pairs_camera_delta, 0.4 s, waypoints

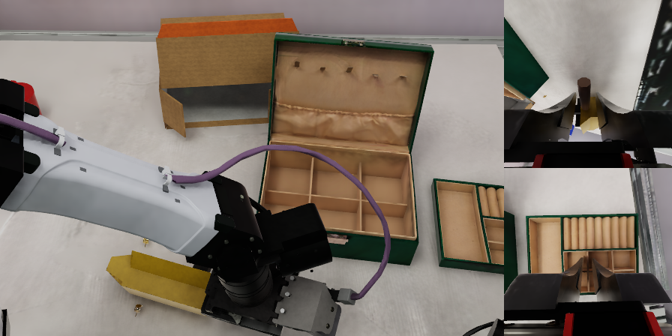R 394 94 831, 11 -13 99, 99 9 -10, 18. L -27 172 754, 11 46 88, -30 86 -41, 38. Camera 699, 1 -67 -74

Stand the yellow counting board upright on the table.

R: position x=+0 y=+0 z=+0 rotation rx=+0.0 ry=+0.0 rz=-0.1 grip=+1 | L: position x=+1 y=+0 z=+0 rotation rx=+0.0 ry=+0.7 rz=+0.1 grip=-33
